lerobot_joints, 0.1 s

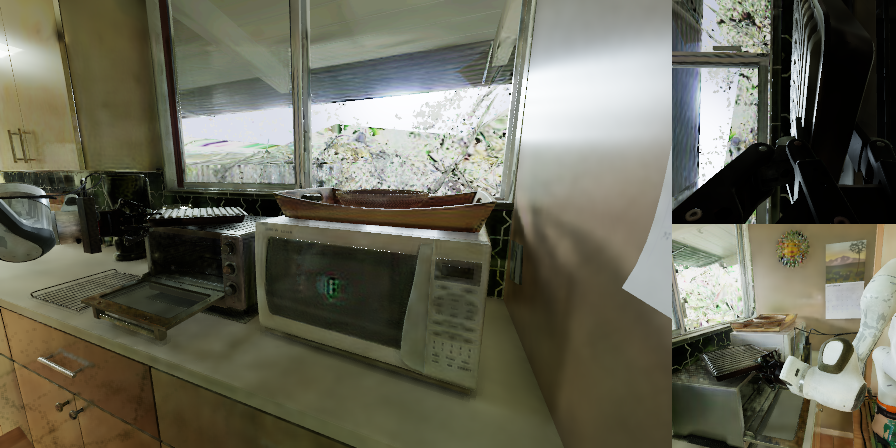R joints 18 -10 37 -140 -99 108 45, 488 294 282, 95 -30 -1, -1 1 -100, 32. Camera 31 -590 422, 86 47 -18, 48 -88 0
{"j1.pos": 18.0, "j2.pos": -10.3, "j3.pos": 36.6, "j4.pos": -140.1, "j5.pos": -99.0, "j6.pos": 107.6, "j7.pos": 44.8, "grip.pos": 36}

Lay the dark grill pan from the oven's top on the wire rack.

{"j1.pos": 18.3, "j2.pos": -13.2, "j3.pos": 36.3, "j4.pos": -140.8, "j5.pos": -98.1, "j6.pos": 108.5, "j7.pos": 43.6, "grip.pos": 0}
